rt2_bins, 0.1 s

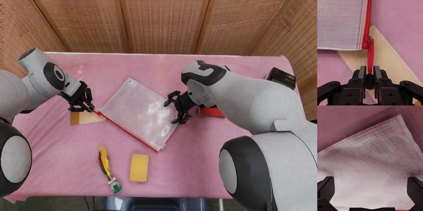R 524 -52 18, -28 64 -71, -92 -38 2, 85. L 527 312 43, -21 -37 -90, -90 44 3, 9. Camera 230 -12 851, 37 1 -93, 4 -100 1

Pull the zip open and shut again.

0 128 128 128 128 128 128 0 127 128 128 128 129 129 255
